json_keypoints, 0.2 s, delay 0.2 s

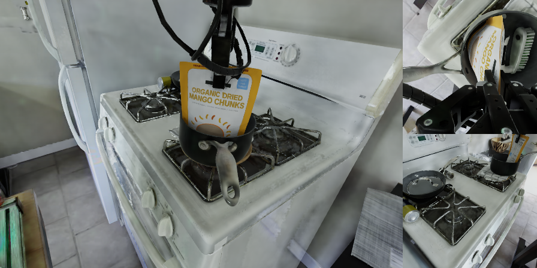R 484 -99 233, -1 0 -100, 73 69 -1, 8. Camera 227 -365 348, 54 65 -53, 79 -62 4
{"arm": {"points": [485.0, -98.4, 352.9, 473.5, -108.3, 233.0, 493.7, -89.3, 232.7]}}

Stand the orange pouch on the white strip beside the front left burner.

{"arm": {"points": [490.9, -97.1, 453.8, 482.9, -104.0, 333.9, 497.5, -90.3, 333.8]}}
